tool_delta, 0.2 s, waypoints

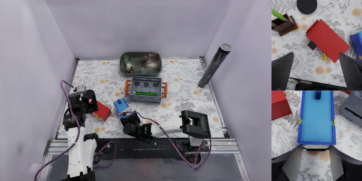R -61 892 355, -43 39 81, 87 -7 50, 55. L -303 781 391, -13 65 75, 98 0 17, 93. Camera 975, -1 84 54, 100 1 0

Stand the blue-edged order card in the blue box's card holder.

R494504501501498502490 L500500500500500500501
